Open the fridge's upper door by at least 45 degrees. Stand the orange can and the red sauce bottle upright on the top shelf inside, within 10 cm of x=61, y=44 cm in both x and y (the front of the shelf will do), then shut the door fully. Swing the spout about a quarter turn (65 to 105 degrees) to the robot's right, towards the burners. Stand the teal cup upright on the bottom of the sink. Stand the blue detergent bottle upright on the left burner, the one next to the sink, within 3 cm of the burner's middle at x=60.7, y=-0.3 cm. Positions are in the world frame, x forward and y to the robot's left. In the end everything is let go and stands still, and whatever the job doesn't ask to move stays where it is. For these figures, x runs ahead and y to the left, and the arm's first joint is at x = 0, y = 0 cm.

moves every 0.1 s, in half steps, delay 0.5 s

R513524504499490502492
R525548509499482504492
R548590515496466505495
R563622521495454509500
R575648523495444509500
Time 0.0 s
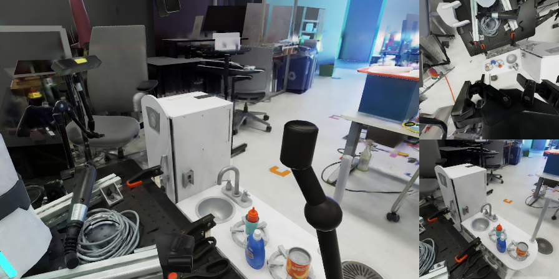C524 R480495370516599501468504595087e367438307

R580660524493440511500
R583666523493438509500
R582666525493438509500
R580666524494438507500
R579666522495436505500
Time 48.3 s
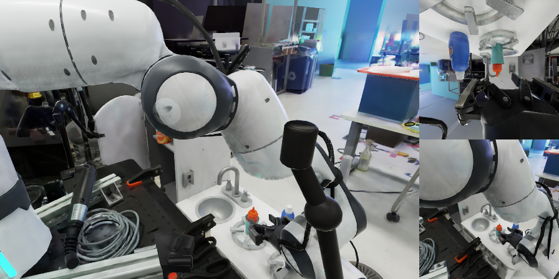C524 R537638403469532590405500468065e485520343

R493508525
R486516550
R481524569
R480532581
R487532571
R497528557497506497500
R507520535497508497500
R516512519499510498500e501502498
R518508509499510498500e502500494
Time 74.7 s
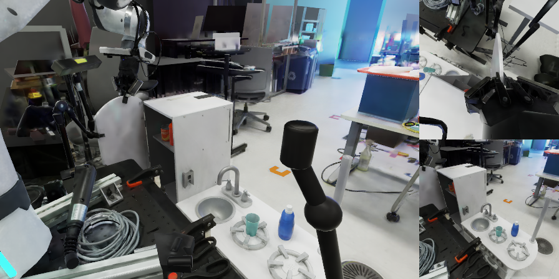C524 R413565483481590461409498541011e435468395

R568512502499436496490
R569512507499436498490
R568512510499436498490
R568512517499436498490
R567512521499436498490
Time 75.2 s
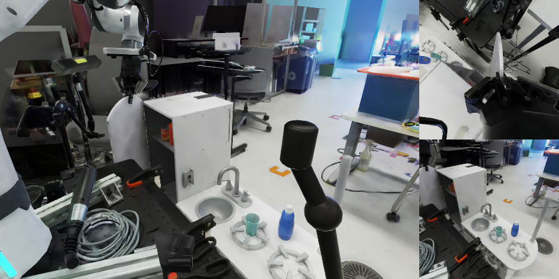C524 R421565481494591459401499512011e434468396

R563512526499436498490
R562512530499438498490
R559512535499438498490
R558512539501438498490
R543512533501454498490
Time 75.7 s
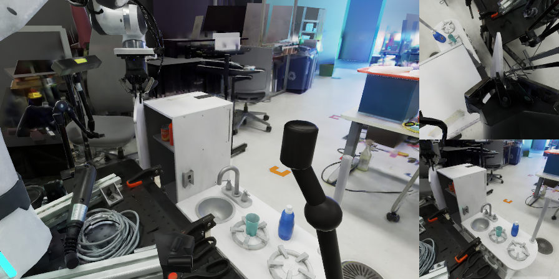C524 R431565482510591460403499475011e434468396

R530512525501472498490e494508507
R520512518501484498490
R515512514501490498490
R513512514502494499490
R511512511
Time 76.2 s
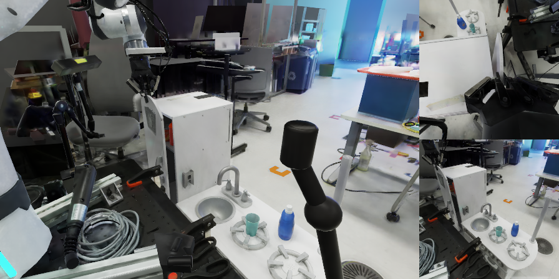C524 R439565486523591465418499443011e433468396

R511512511
R511512511
R511512511
R511512511
R509512511
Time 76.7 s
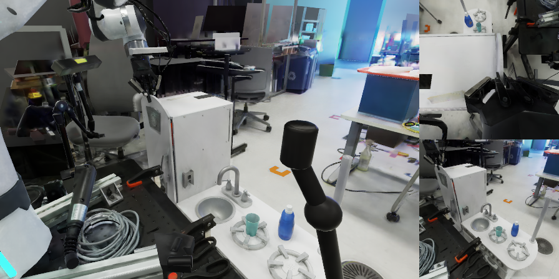C524 R440565487526590466421499439011e433468396

R509512511
R509512511
R509512511
R509512511
R509512511502496501540
R509512511502496501540
R509512511502496501540
R505504504500498500540
R494468507498498499540
R485436510499498498531
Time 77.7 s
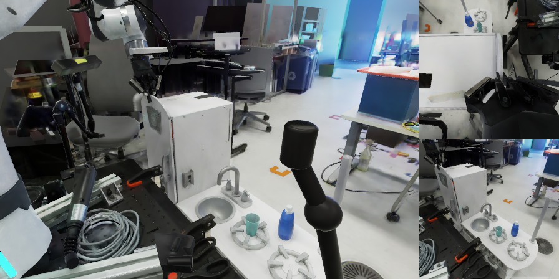C524 R441565487526590466421500439013e433468396

R478402513499500498522
R473376507498500499514
R487380496498504499505
R502396486500510500500
R540436461506528502500
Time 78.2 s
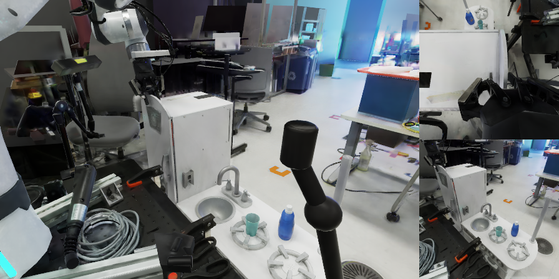C524 R442567489526591468422500438056e432468397

R572470441510544501500
R610500418516562502500
R630518405520572501500
R635530396523576500500
R627532392521576498500
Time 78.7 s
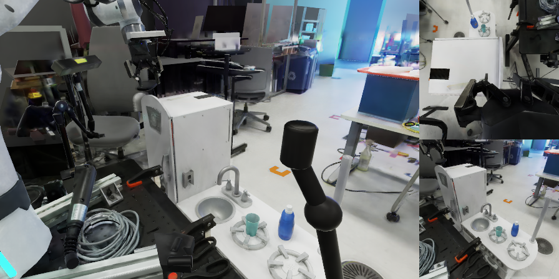C524 R441549493528591471421505439070e431464394

R622540390521580498500e535436412
R620548390523582498500e529444419
R614556397521582498500
R606560403521582500500
R589566419518578501500
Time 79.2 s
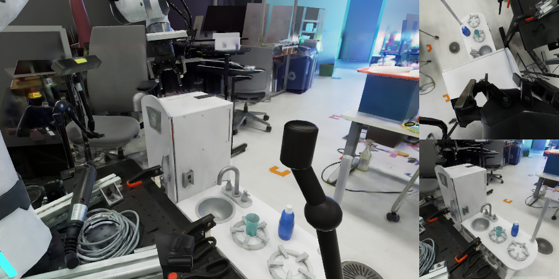C524 R468554482516595474403510476070e442458385

R576570434518576501500
R565584454518578501500
R560600471518582501500
R551620489518584503500
R545636504519584505500
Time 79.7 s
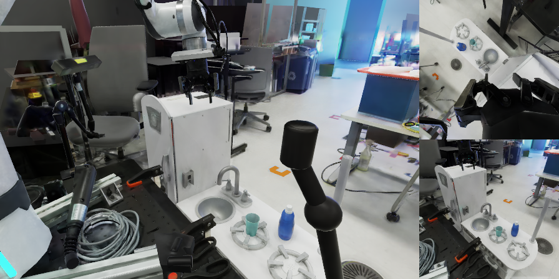C524 R495567466508598483404512525070e451455374

R536652518517582505500
R535662530517580507500
R526672534513568506500
R519678536511556505500
R507664533507538504500
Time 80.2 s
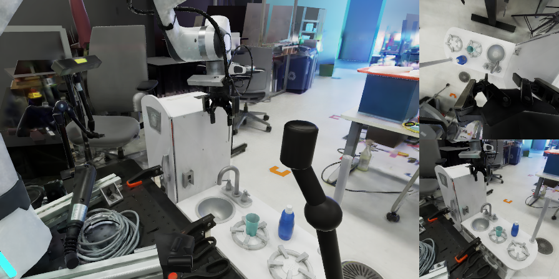C524 R510585458504600492427509567070e458462373

R502648530505526505500
R499618525503518505500
R500592523501514504500e496588530
R501554519501512502460e492556523
R499524518501510502460
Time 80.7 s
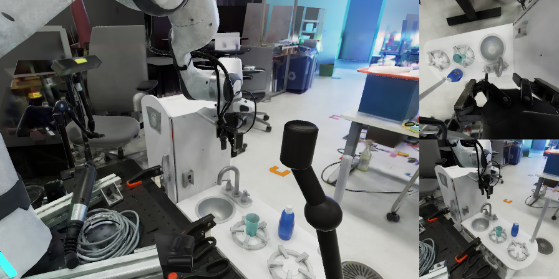C524 R516616460502600499455502590070e465480379

R496506515501508502460
R495498511501506504460
R494498507501506504460
R491500504498506506461
R491502502499506504471
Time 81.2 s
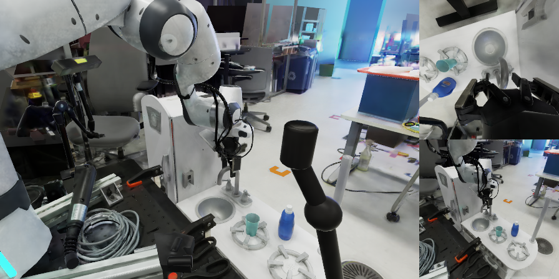C524 R517634462502600500460501592057e466495383

R492502500497504503480
R493502496497492503480
R496502493497480503480
R500502485498460501490
R503502480499444502490
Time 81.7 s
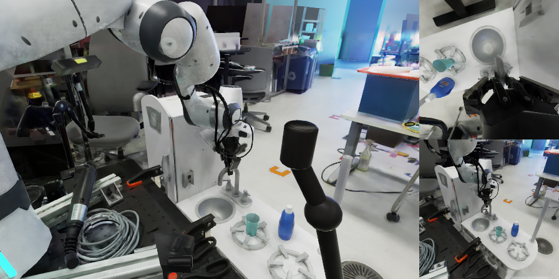C524 R517633463501600501462500592021e466496384

R509502475499434502490
R511502474499428502490
R515502475502426501490
R517502476502426501490
R520502479502426501490
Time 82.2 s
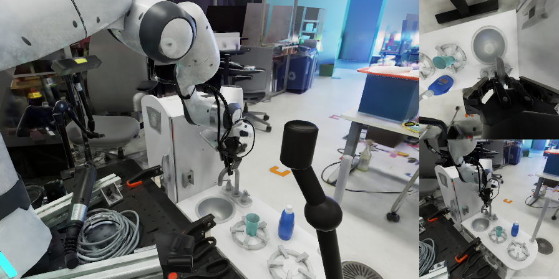C524 R517633462500600500450501587020e466497383

R522502479502426501490
R524502482502426501490
R525502484502426501490
R527502487500426500490
R528502489500426500490
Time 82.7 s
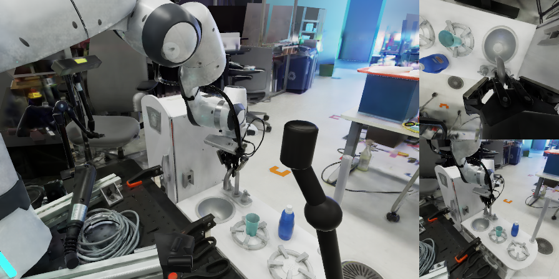C524 R520633459500600499418500557020e469497380

R529502492500426500490
R529502493500426500490
R530502498500426500490
R529502500500426500490
R523504500500446500490
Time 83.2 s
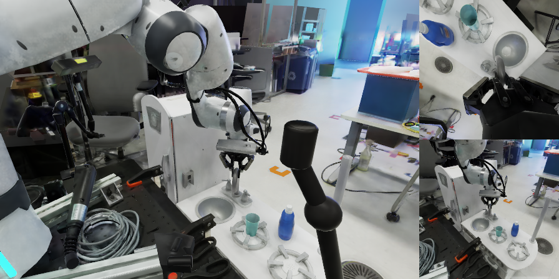C524 R524633457500600500401500516020e472499376

R515504500500468500490
R509504498500484500490
R507504498500490500490
R505502497500494500490
R505502497
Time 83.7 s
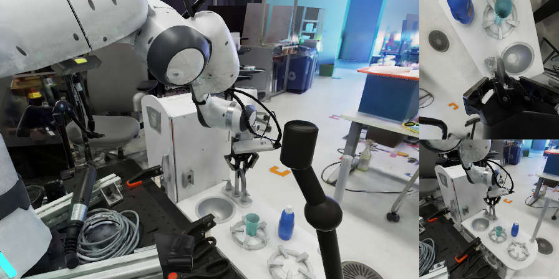C524 R529633457500600500404500473020e474503374

R505504497
R505502497
R503502497
R503502497
R503502497
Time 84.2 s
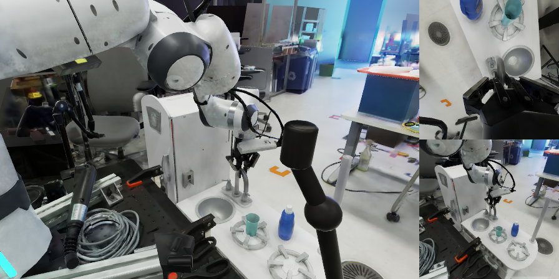C524 R529633457500600499405499468020e474504374

R503502497
R503502497
R503502497
R503502497501500498540
R503502497501500498540
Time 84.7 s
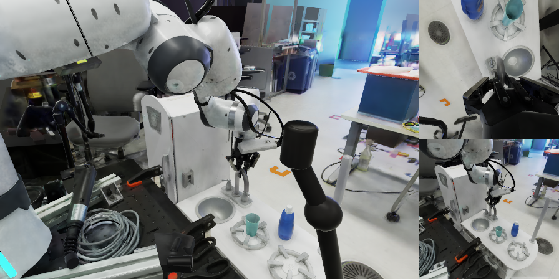C524 R530633457499600500406499467020e475505373

R503502497501500498540
R503496503502500499540
R502464509502500499532
R499438510502500499523
R497426495501500498514
R495422480500502500506
R494446440499510502500
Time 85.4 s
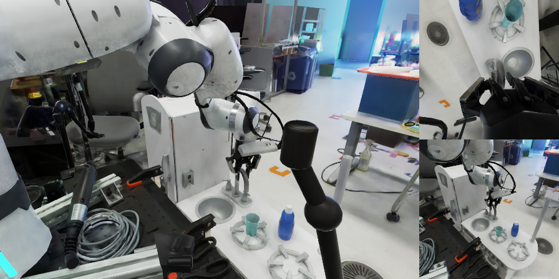C524 R530635455499600499406499467047e475505372

R492470409501516504500
R494498372503524505500
R493516345503528505500
R493520324503530503500
R490516317504532501500
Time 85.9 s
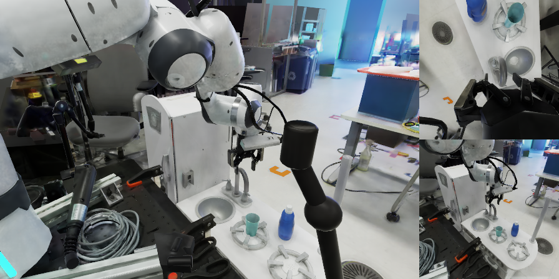C524 R533628456501600501405501467070e477501369

R484514340504528501500
R479514366504524501500
R477526411502518501500
R478540446500514500500e501498496
R480528476498508499500e497498512
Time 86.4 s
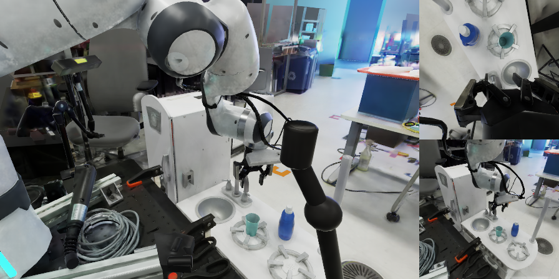C524 R536634431499600505402500482070e482494357

R484514498498506499500
R490500506
R494492507
R497490503499506498500
R499490502499506498500
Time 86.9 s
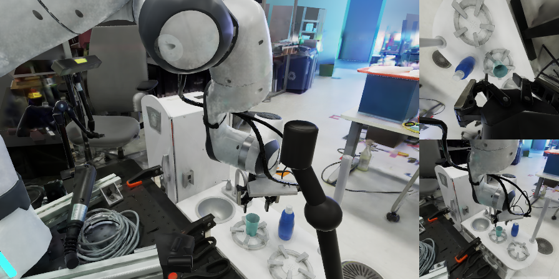C524 R535641412499600508400499491070e485492347

R498490499
R496490499
R497490497
R495492496
R495494495
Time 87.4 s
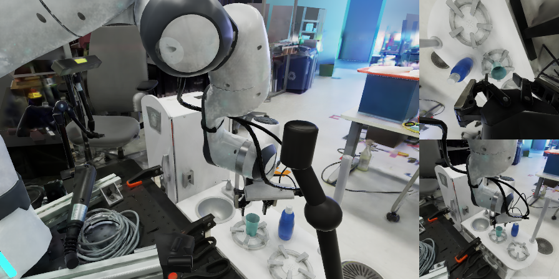C524 R534643413499600508400500492070e484493348

R495498496
hold
hold
hold
hold
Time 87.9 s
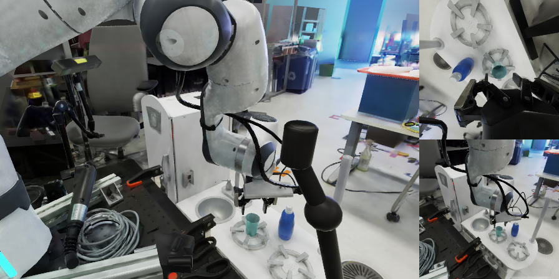C524 R534641413500600507400500494070e484492350

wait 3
R503524503
R505544505
R504564507
R507580512
R510576515
R512566516
R515546514
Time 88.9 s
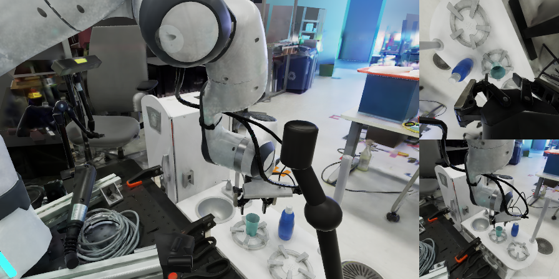C524 R533642412500600507400500494070e484493350

R515530513
R516518511501496498460
R512514508501496498460
R509514505501496498460
R503512503500498500460
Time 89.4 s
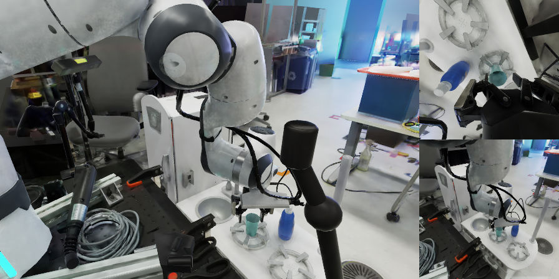C524 R532652412499600507400499495070e484499351

R500508500500498500460
R498510499499500502460
R498500499499500502460
R498492499
R498478499
